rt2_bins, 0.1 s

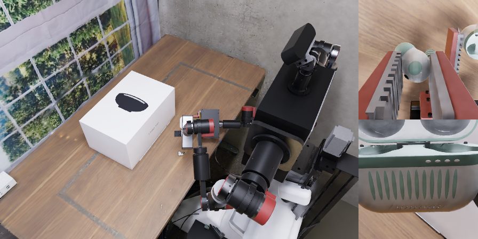R 417 -39 79, 86 51 0, 44 -74 51, 60. L 375 33 95, 28 -44 -85, 43 -73 52, 14. Camera -28 759 1190, 34 -55 -76, -85 -52 0

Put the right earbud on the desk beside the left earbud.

0 128 128 128 128 128 128 185 128 128 127 129 128 128 222
